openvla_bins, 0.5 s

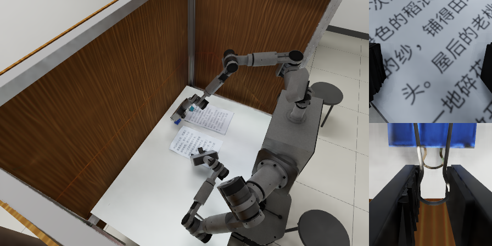R -73 -45 1487, -43 33 84, -48 70 -53, 19. L 88 195 1337, -18 0 98, 96 -24 17, 72. Camera 1207, 0 -60 -80

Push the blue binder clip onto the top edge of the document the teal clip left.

121 145 114 132 122 131 65 128 128 128 128 128 128 255
